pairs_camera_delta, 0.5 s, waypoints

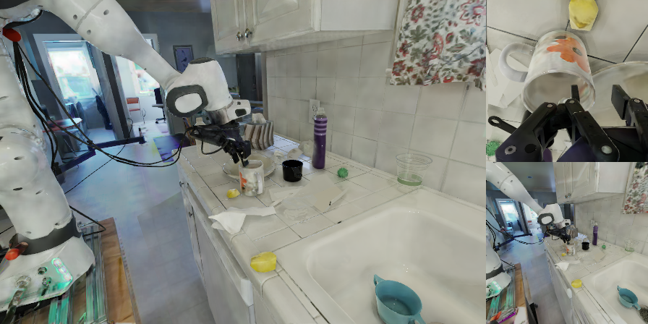R -7 -2 816, 31 77 56, -69 -22 69, 42. Camera 614, -7 -93 -37

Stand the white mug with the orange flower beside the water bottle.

position x=+7 y=+18 z=+11 rotation rx=-0.1 ry=-0.8 rz=-0.5 grip=-40
